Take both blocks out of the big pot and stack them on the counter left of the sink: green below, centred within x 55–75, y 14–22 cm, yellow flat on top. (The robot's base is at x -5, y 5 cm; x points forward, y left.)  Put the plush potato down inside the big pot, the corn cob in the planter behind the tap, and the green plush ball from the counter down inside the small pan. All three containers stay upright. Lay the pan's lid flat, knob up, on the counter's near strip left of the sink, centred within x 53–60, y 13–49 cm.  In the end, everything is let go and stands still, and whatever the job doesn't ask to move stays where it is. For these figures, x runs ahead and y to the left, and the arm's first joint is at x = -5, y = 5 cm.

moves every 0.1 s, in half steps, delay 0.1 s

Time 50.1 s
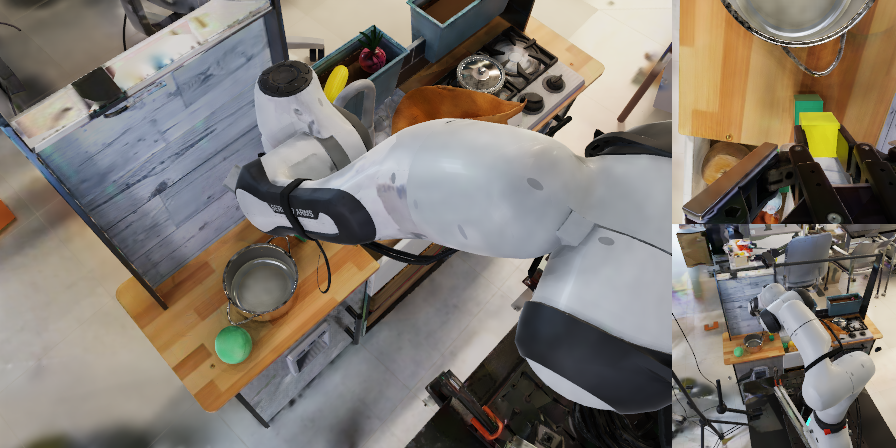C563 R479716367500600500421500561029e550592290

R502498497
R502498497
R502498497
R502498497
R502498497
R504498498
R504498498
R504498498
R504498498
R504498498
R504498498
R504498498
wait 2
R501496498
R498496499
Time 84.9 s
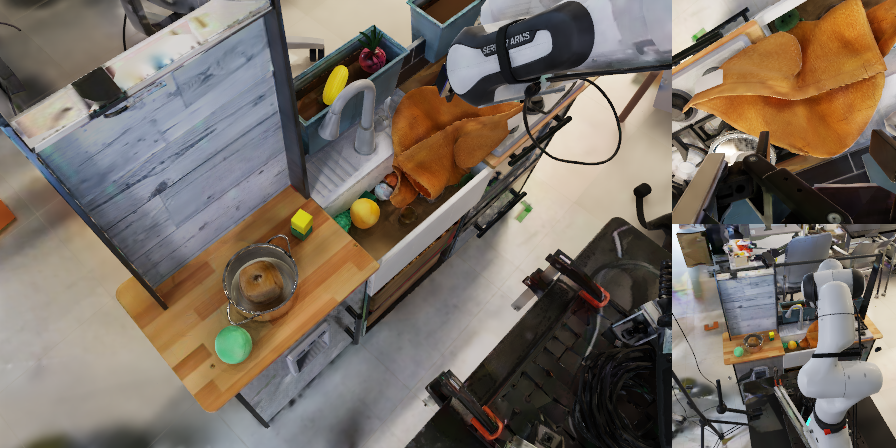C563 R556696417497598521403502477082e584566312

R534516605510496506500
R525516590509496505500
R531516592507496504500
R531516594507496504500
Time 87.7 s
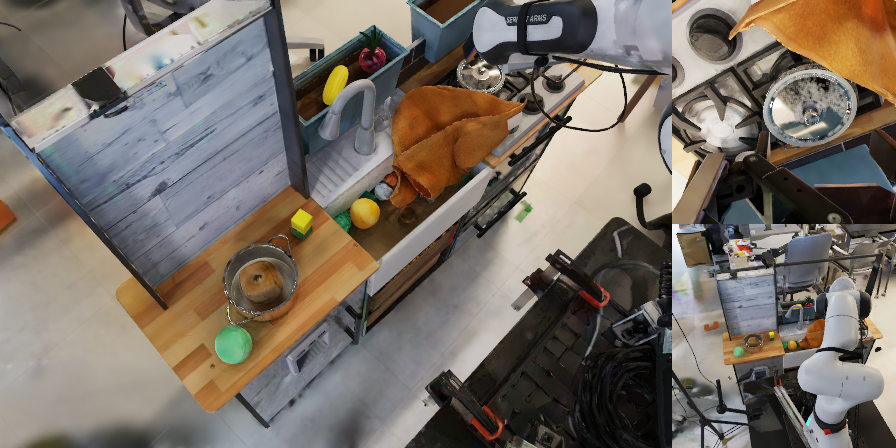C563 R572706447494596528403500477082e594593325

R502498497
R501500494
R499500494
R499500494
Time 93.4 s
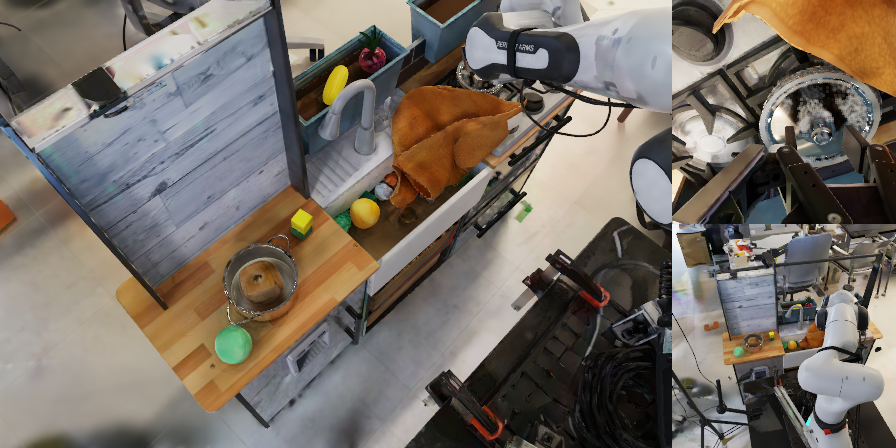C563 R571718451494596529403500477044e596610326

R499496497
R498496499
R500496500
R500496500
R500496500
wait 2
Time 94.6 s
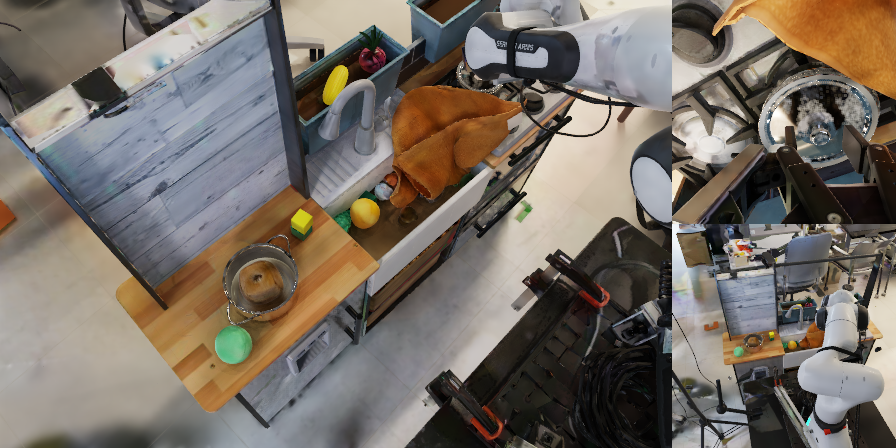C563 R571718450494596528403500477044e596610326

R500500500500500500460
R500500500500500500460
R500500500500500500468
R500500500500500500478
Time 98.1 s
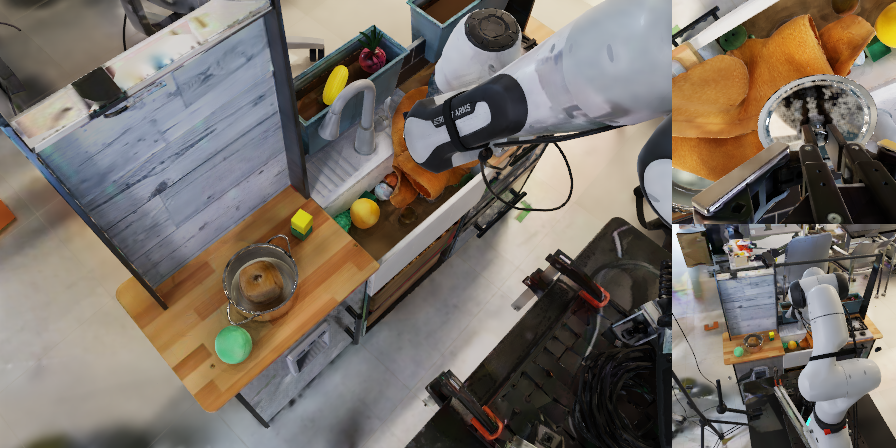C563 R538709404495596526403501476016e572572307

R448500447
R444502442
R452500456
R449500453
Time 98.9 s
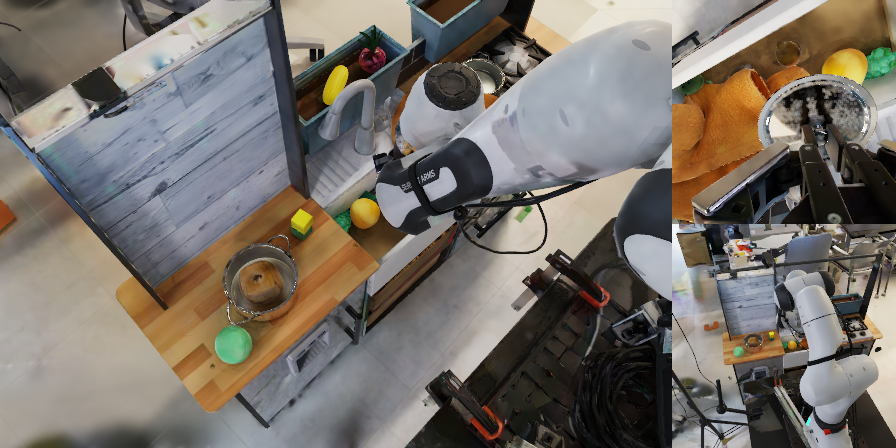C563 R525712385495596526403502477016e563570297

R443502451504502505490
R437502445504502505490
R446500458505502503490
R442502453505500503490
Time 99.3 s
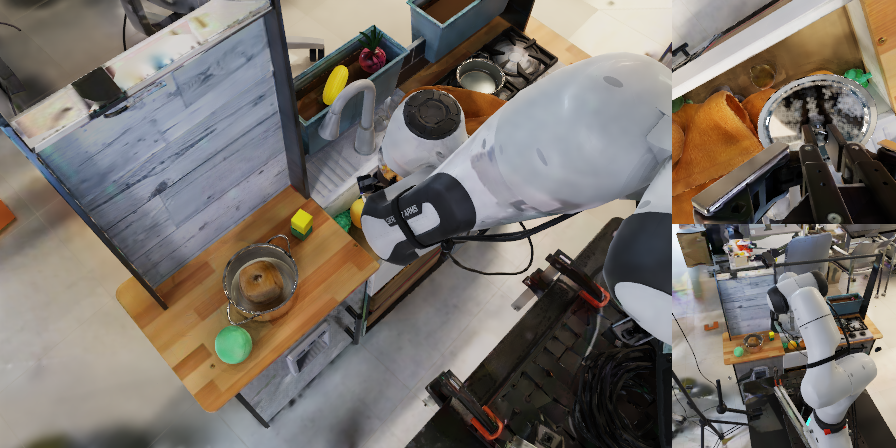C563 R518714375495596526403501477016e558569292

R439502451505500503490
R434506443505500503490
R443504458504502505490
R441508455504502505490
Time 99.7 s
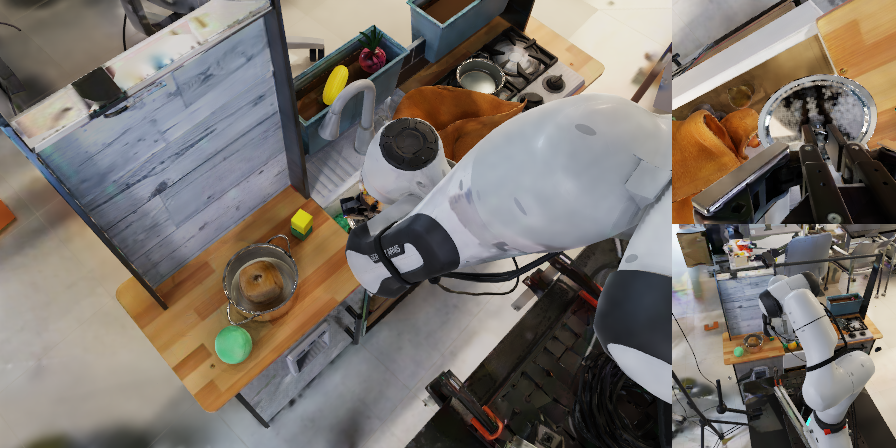C563 R511714365495596526403502476016e554569285

R439510453505502503490
R434512448505500503490
R441512462505500503490
R444532466505500503490
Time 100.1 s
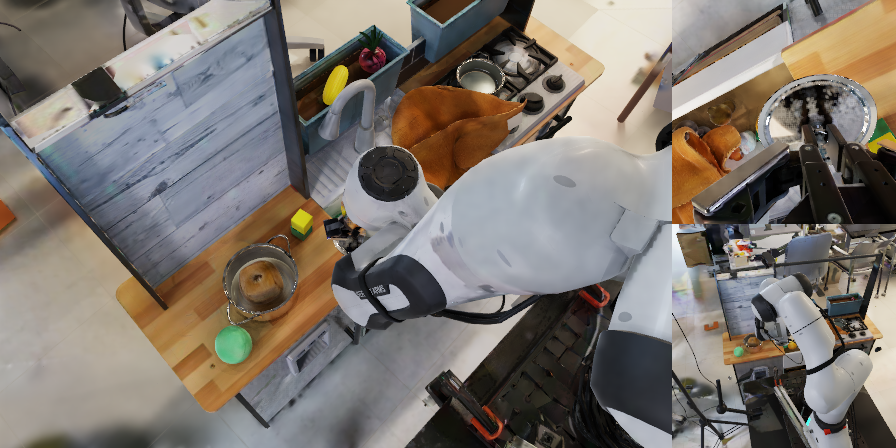C563 R504715356495596526403501477016e551569278

R450548474
R461550488
R464558501505500503490
R465558516507500504490
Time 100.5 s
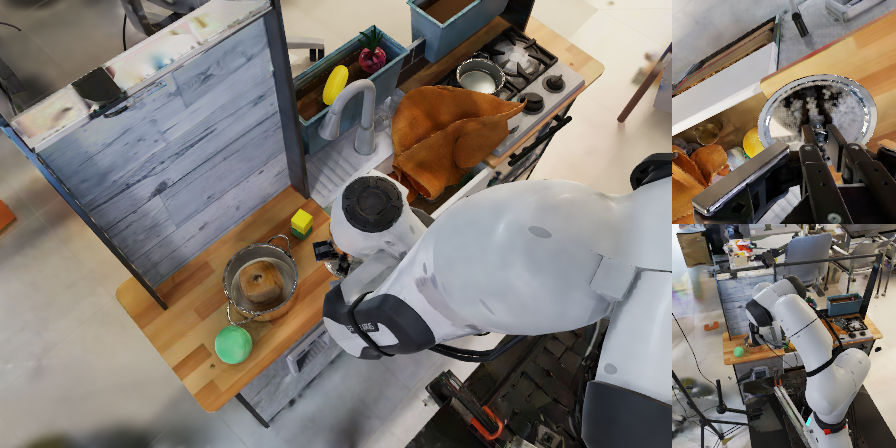C563 R501719348496597526403502477016e548571274

R463558522506500506490
R463554522506500506490
R462550519505500508490
R461546518505500508490
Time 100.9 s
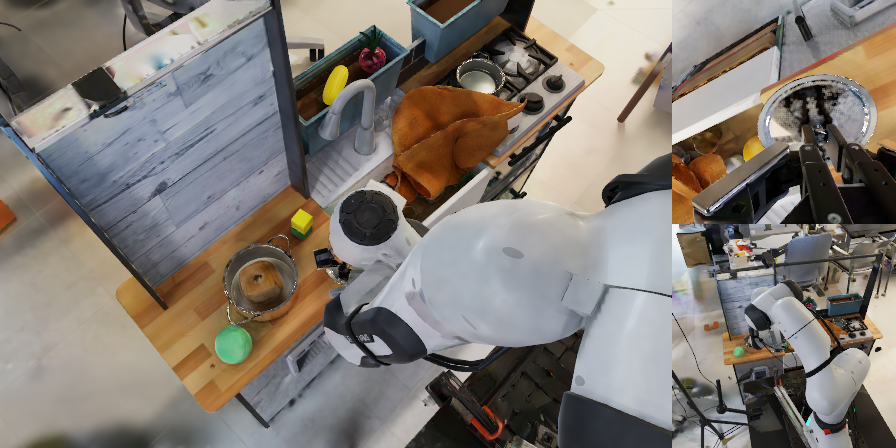C563 R501724348497596527403503477016e546576274

R460542515504500509490
R460540515502500508490
R462536516502498508490
R462534516502500508490
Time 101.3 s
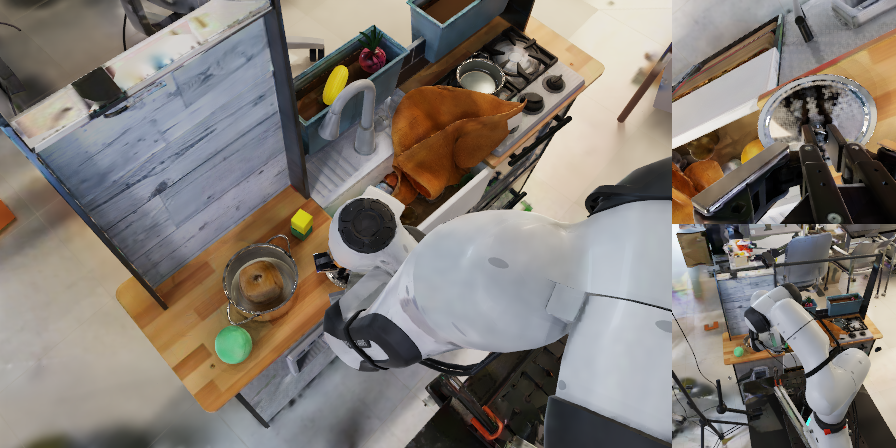C563 R501727348497596528403504477016e545579274

R463534517502500508490
R465530516502500508490
R464526513502500508490
R464522513502500508490
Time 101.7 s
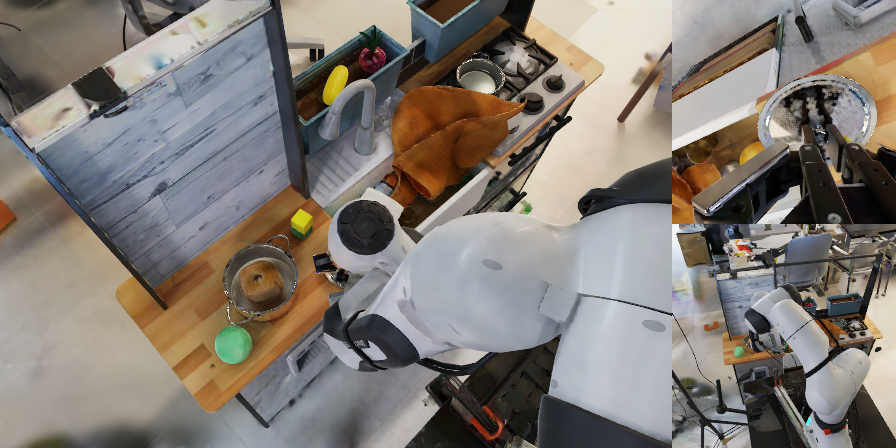C563 R501729349497596528403504477016e545581275

R464520513502500508490
R464520513502500508490
R466520514502500508490
R468518513502498508490
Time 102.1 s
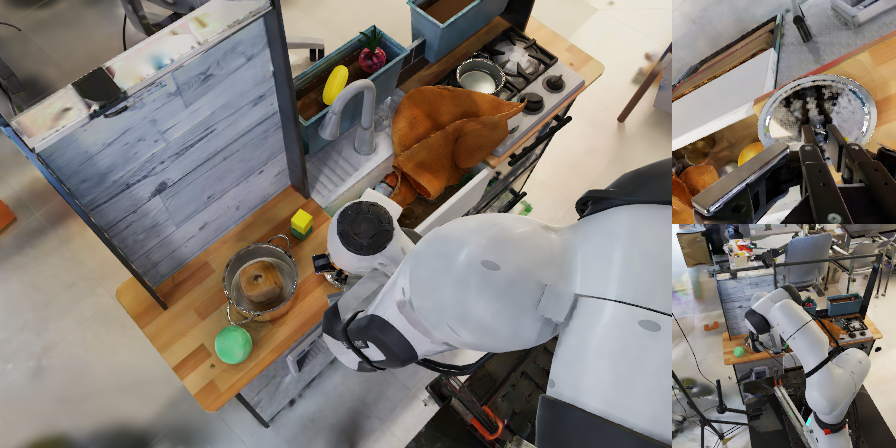C563 R500730349497596528403503477016e545581275

R474512512501498506490
R479504511
R487498506
R493496500
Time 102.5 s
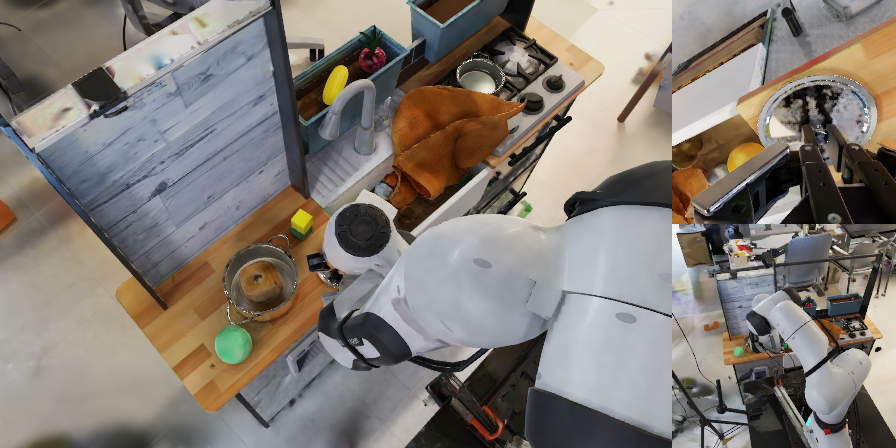C563 R497732350494596528402500478016e544585276

R499496497
R503496495
R505496496
R505496496
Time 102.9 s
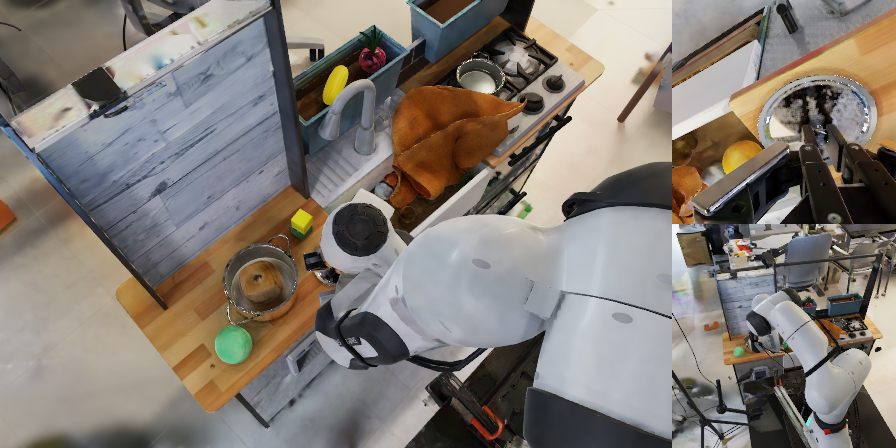C563 R496732351493596529403500477016e544586277

R505496496
R505496496
R505496496
R505496496
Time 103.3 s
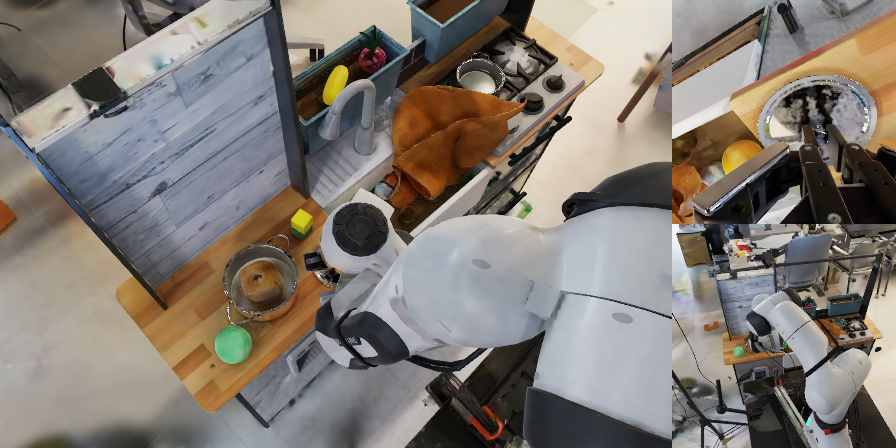C563 R496732351493596529403500477016e544585277

R505496496
R505496496
R505496496
R505496496
R504496498
R504496498
R501496498
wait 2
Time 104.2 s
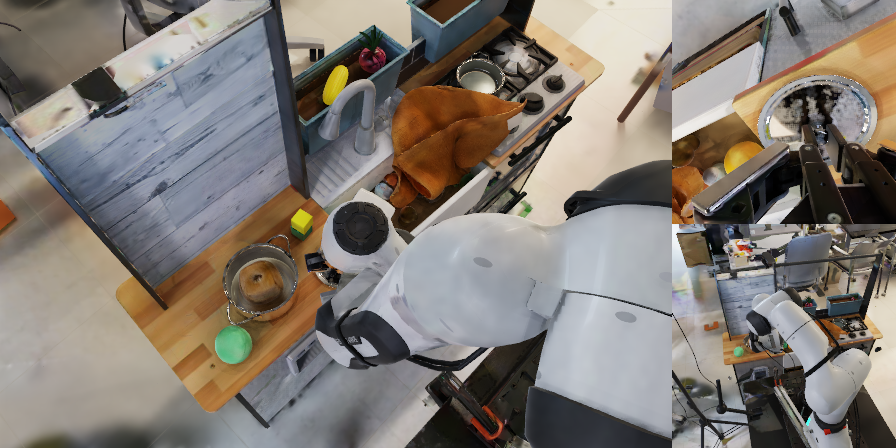C563 R496732350494596528403500477016e544585277

hold
hold
hold
R500502500500500500540
R500500500500500500540
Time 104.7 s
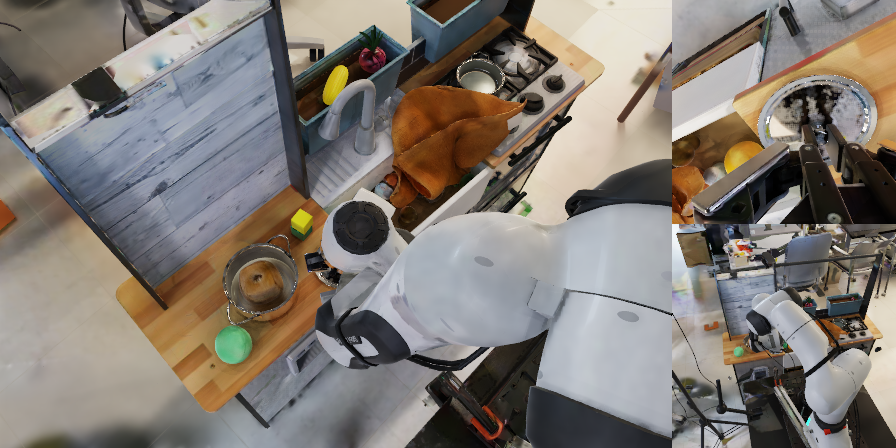C563 R496732350494596528403500477016e545585277

R500500500500500500540
R500500500500500500540
R500500500500500500540
R500498500500500500540
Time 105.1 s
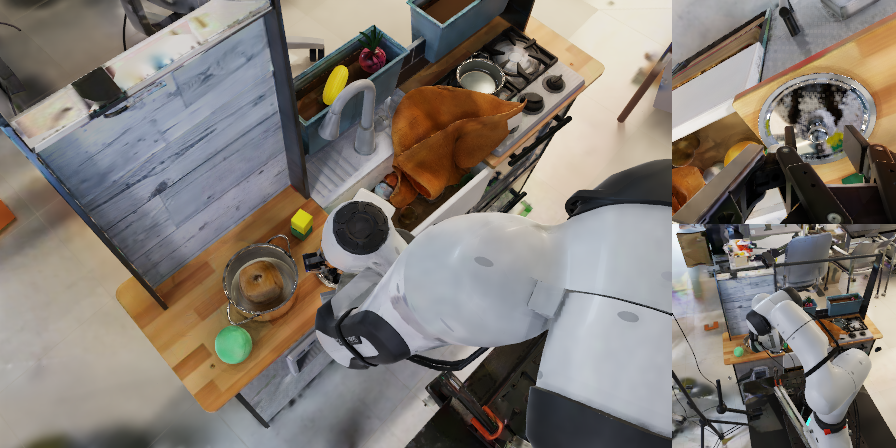C563 R496732350494596528403500477045e545585276

R500476500500500500532
R500456500500500500522
R491428492498500499513
R482408480497502498500
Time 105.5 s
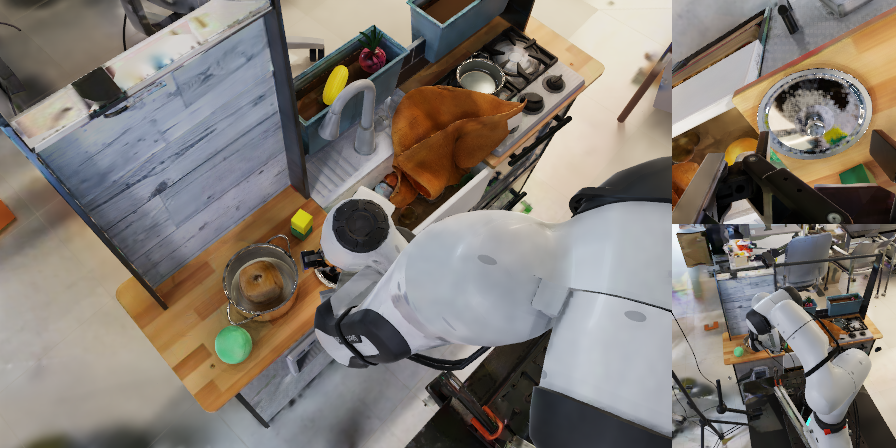C563 R496729350493596528403500477084e545582276

R459398456490502496500
R441396436483504497500
R433414429483506497500
R433434433485508498500
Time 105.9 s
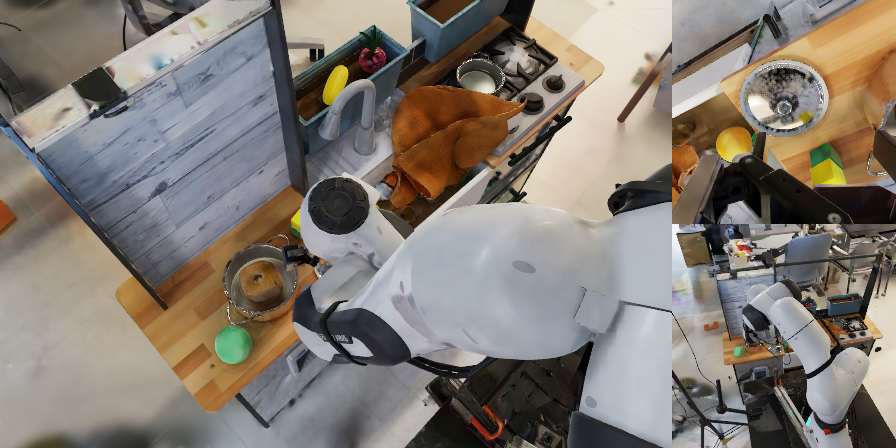C563 R489715344495597523403500476086e546573270

R435454441488510497500
R431474448488510497500
R426486452490508496500
R419492455492508498500
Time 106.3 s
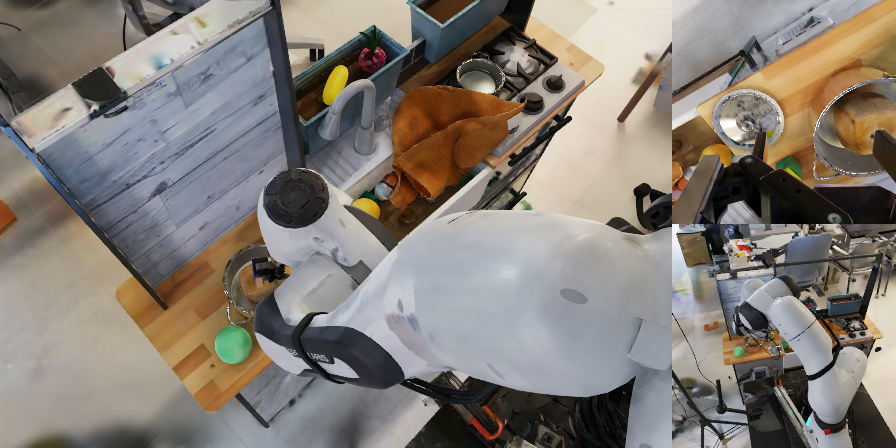C563 R481707333496599514403499477086e548567265

R417498456492508498500
R413506454492508498500
R411514455495508497500
R410522456495508497500
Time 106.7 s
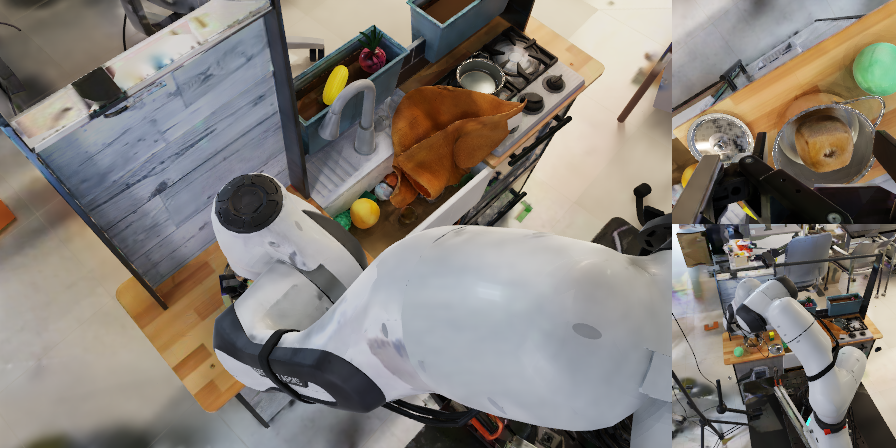C563 R471703323498600507402499479086e547567263

R410526459495508497500
R416528465495508497500
R432528482498508496500
R442534491499506497500
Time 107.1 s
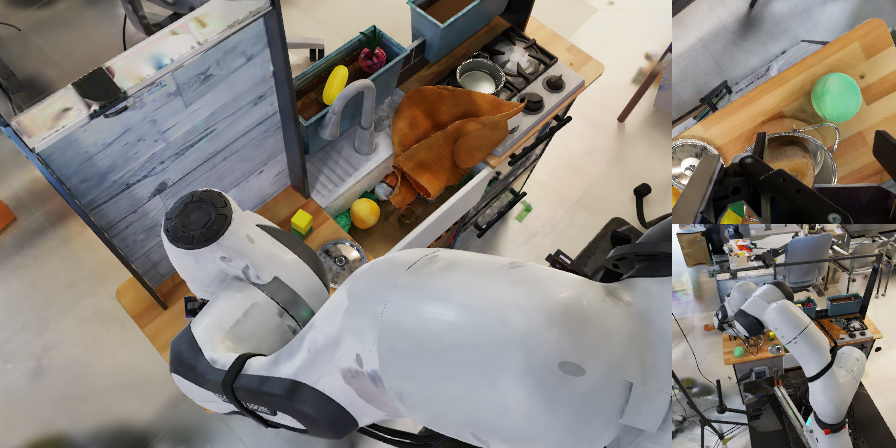C563 R460703313499600501402499480086e544572261

R448538496501506498500
R454540498501506498500
R463538503501506498500
R471540508503506499500
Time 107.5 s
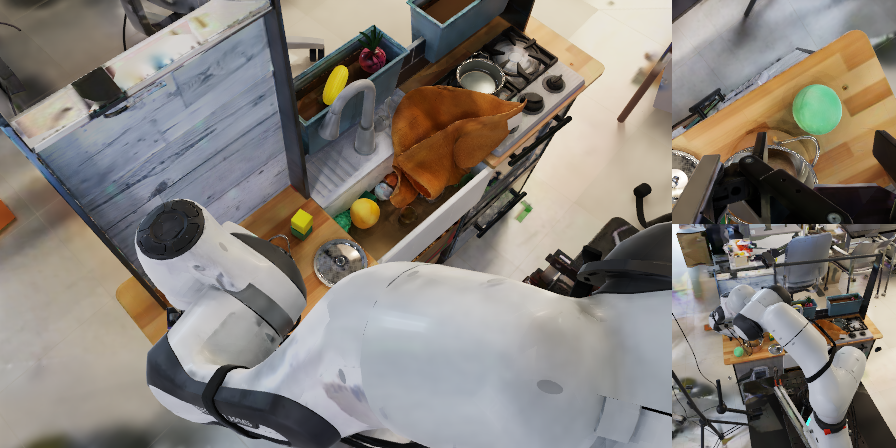C563 R455704309500600499402500480086e543576261

R477540514503506499500
R482542515503508499500
R483542516502508501500
R483542516502506501500
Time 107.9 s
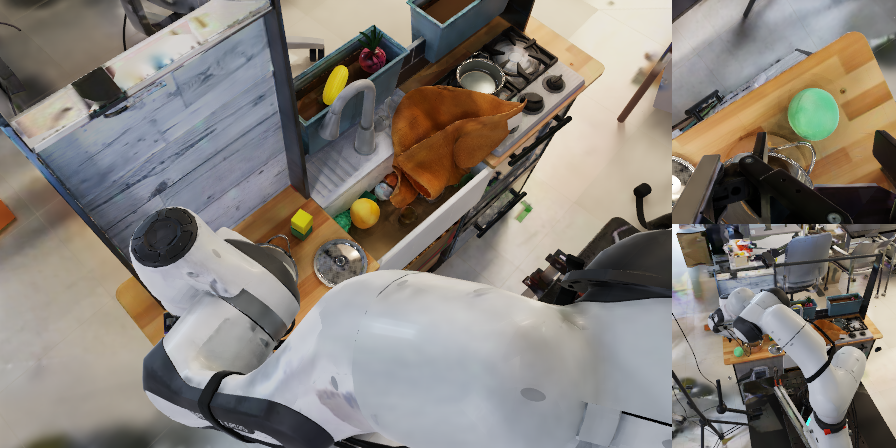C563 R453708309501600499402501481086e542579261

R483542516503506502500
R482536515503506502500
R480530514503506502500
R480526514503506502500
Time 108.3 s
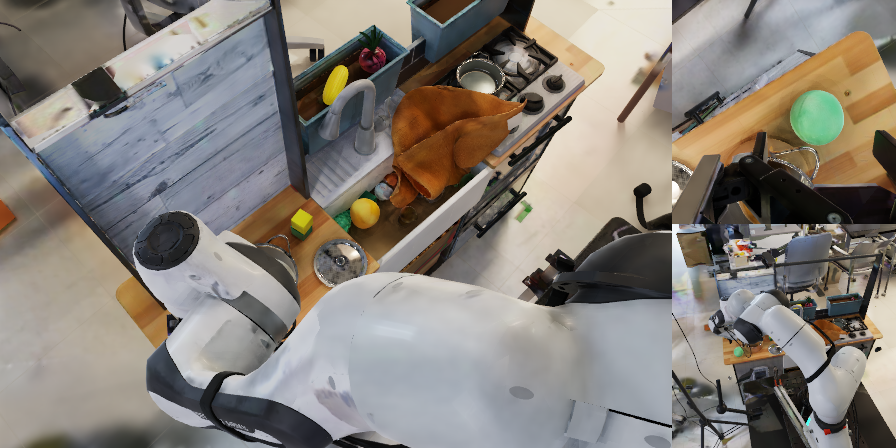C563 R454710309502600498402501481086e541581262

R480524514503506502500
R482522515503506502500
R483522516503506502500
R484520514503506502500
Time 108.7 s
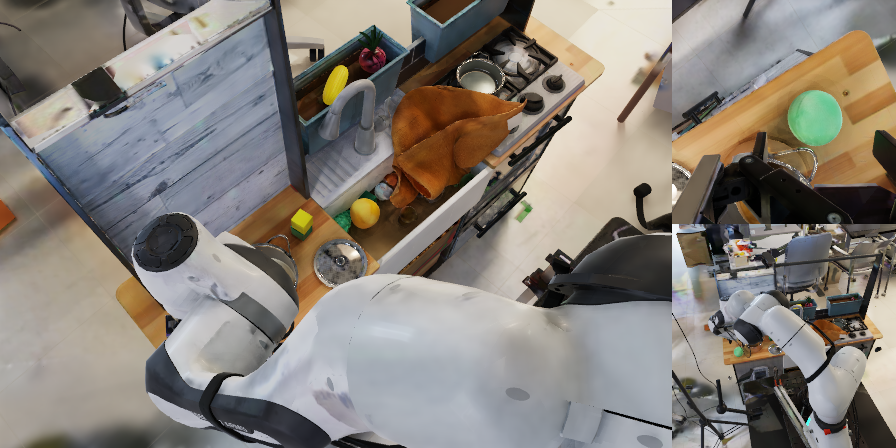C563 R453711309501600499402501481086e541583262

R487514513
R489506507
R491500504
R494496501
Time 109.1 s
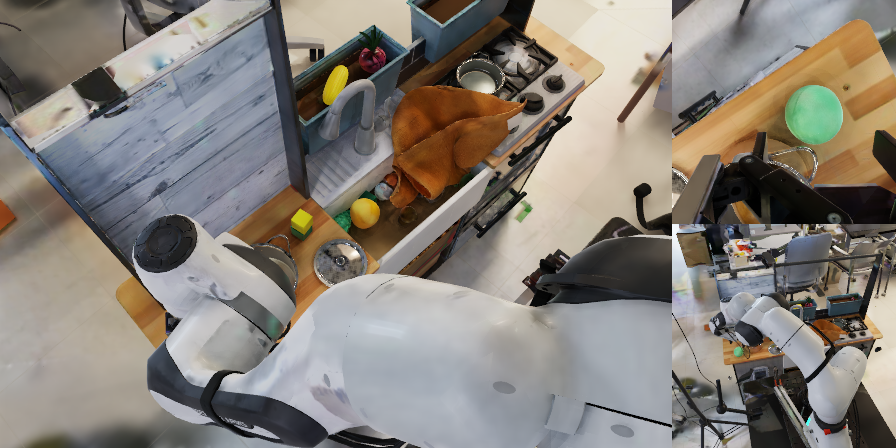C563 R452714311501600499401501484086e540586263

R498496499
hold
R503498499
R506498499
R506498499
R506498499
R506498499
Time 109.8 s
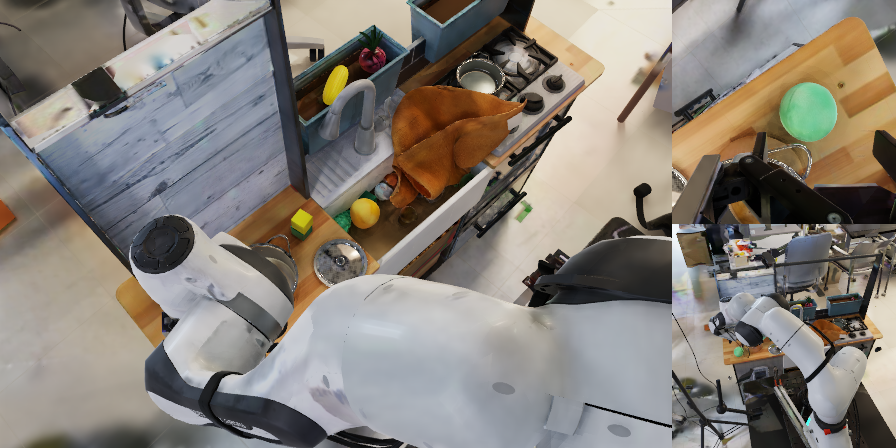C563 R451713311500600500401500484086e540586263

R507500497
R506498499
R506498499
R504496498
R502496497
R502494497
R502494497
R501494498
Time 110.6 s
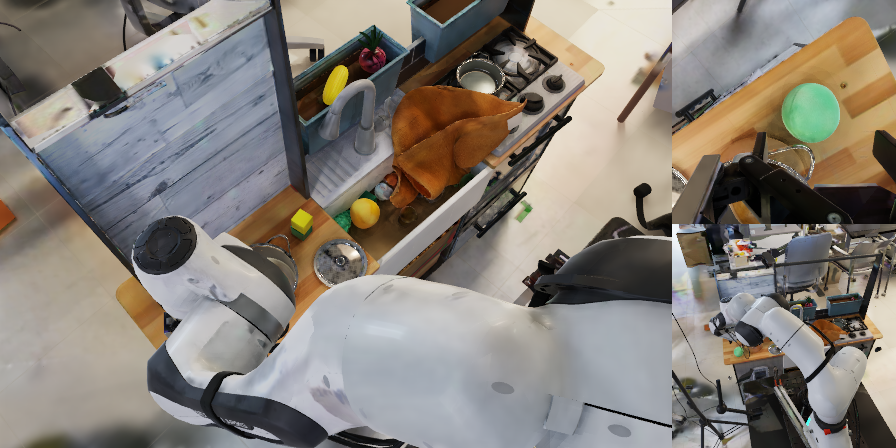C563 R451714311500600500401500484086e540586263

R501496498
hold
hold
hold
